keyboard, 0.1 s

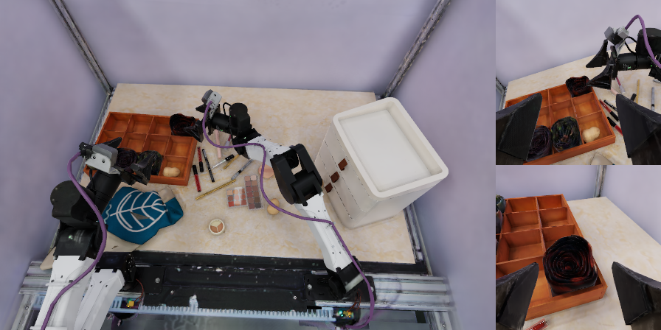R -187 778 630, -93 -4 36, 36 -3 93, 90. L -283 602 392, 36 -11 92, 93 15 -35, 89. Camera 894, 1 87 50, 100 -1 0

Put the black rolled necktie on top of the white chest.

R> a8 f3 w1 x1
